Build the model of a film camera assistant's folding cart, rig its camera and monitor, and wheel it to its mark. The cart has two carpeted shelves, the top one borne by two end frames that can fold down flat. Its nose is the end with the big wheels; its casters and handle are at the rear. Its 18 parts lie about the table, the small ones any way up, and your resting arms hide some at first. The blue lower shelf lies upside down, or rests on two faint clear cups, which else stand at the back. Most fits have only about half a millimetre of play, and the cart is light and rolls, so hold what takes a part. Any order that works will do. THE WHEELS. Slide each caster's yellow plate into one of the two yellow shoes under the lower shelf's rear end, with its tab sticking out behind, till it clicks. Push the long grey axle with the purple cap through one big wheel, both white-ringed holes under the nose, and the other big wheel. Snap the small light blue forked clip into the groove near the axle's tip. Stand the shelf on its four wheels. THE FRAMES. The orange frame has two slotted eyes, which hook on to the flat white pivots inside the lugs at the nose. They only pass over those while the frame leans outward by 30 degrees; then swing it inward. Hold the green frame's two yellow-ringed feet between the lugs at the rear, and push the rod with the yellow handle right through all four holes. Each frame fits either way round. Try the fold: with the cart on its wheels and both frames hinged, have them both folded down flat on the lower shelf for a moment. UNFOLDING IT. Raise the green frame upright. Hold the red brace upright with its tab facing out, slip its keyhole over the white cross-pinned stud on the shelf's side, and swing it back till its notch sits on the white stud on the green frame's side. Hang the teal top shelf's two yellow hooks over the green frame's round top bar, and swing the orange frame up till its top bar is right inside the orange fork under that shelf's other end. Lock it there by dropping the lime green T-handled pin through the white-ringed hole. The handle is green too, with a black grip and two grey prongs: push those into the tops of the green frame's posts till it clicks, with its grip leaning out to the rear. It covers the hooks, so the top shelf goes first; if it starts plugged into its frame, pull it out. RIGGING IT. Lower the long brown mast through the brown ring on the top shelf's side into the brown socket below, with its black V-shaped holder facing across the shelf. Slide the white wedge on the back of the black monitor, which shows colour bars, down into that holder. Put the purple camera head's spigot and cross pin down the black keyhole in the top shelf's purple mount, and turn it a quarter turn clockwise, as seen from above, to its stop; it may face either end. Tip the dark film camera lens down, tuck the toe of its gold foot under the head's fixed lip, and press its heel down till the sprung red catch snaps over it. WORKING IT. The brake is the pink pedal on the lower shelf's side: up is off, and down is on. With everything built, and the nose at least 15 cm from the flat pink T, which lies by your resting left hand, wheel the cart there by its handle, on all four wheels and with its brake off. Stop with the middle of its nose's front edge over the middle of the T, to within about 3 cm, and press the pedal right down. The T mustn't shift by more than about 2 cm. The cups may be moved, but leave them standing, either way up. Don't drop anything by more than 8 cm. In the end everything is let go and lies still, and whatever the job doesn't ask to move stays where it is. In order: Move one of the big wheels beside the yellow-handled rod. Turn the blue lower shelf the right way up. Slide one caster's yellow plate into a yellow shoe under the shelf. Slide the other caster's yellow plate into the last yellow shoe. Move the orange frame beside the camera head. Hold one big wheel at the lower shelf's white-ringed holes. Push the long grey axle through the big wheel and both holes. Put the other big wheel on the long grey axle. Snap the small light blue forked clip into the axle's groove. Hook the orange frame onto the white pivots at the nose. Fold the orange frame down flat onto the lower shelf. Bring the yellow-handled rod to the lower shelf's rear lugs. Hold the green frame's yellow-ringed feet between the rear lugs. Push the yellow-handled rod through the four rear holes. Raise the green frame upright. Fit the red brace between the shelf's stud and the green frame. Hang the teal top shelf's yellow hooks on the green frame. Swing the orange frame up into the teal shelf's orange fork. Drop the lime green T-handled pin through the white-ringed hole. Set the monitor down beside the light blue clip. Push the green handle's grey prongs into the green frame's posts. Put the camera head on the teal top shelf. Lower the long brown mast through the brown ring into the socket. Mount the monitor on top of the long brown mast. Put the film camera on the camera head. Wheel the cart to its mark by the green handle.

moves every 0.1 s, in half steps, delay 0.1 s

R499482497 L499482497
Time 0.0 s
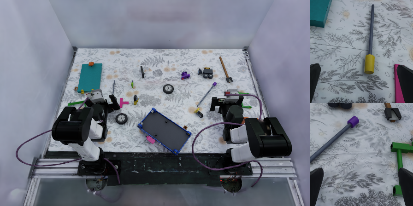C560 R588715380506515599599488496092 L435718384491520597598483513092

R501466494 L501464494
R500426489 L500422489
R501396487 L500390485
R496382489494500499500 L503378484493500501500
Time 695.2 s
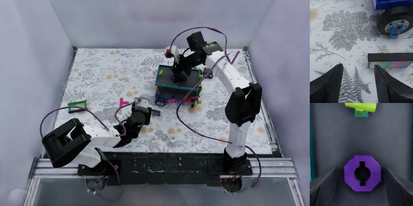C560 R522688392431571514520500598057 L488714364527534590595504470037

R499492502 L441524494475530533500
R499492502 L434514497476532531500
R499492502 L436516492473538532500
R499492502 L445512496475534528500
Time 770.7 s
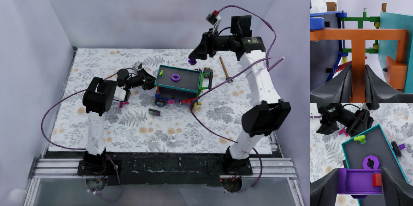C560 R536648394413533537547532582050 L508702401595501531501400501013

R445522511554456497490
R443544510551460498490
R441562510548462499490
R450566509539470500490
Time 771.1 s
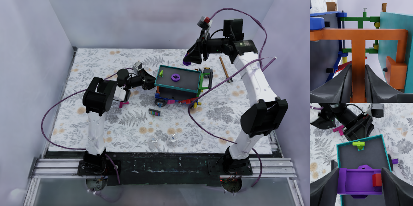C560 R529655393409530528533515593050 L508702401595501531501400501013

R459554509533478504490
R467536510530484506490
R470534509524488506490
R473526506519490506490
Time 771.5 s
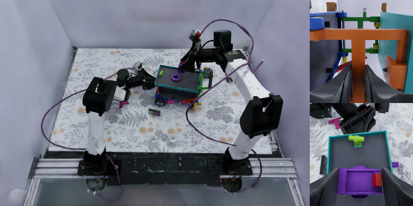C560 R526667393408530524528509596050 L508702401595501531501400501013

R475516507519490506490
R481506505517492505490
R482504505515492505490
R483502504514494504490
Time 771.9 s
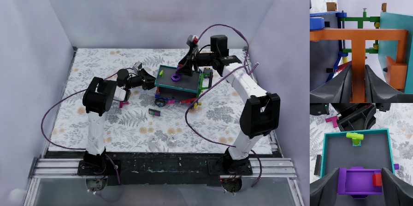C560 R524671394407528524527506596050 L508702401595501531501400501013

R482506501512494503490
R482510501509494504490
R484510502509494504490
R486510503509496504490
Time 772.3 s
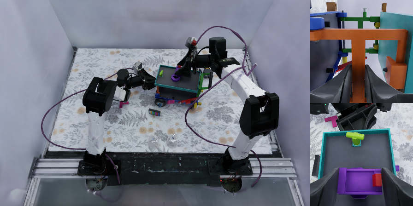C560 R523674394407528523526505597050 L508702401595501531501400501013

R488506503509496504490
R488502503507496503490
R488502503504496502490
R488502502
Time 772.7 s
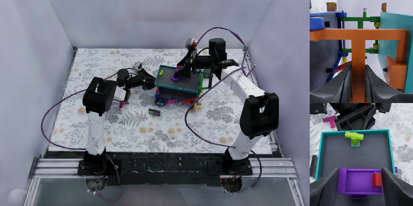C560 R523674394407526524525503597050 L508702401595501531501400501013

R488502502
R488502502
R490502502
R494502504
R496504505
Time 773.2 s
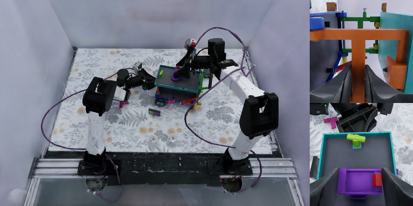C560 R522674393406526523524502597050 L508702401595501531501400501013

R498504504
R498506504
R499506502
hold
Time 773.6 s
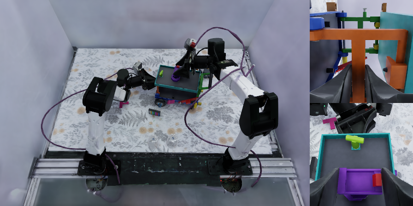C560 R522674394406526523524501597050 L508702401595501531501400501013

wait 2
R498502495
R497504492
R494504489
R493506486
R495506487
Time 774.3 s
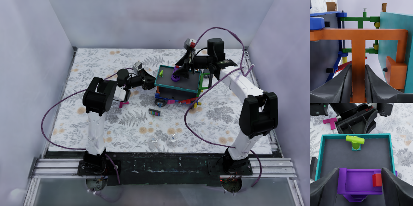C560 R521674394406525522523500597050 L508702401595501531501400501013

R498506488
R501506487
R501506487
R501506487
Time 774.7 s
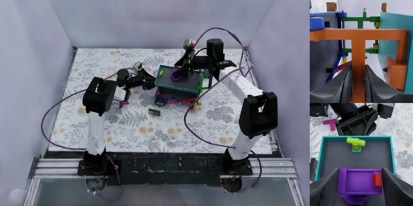C560 R520674394406524522523499597050 L508702401595501531501400501013

R500506489
R501506494
R503506497
R503506499
